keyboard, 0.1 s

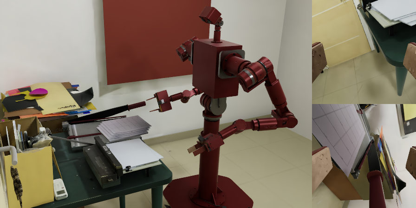R -42 772 2088, -93 19 -33, -29 -92 28, 74. L 183 764 1410, -87 37 -32, -20 32 93, 74. Camera 916, 0 34 94, 100 0 0

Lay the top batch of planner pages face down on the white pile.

R> d12 f11 s22
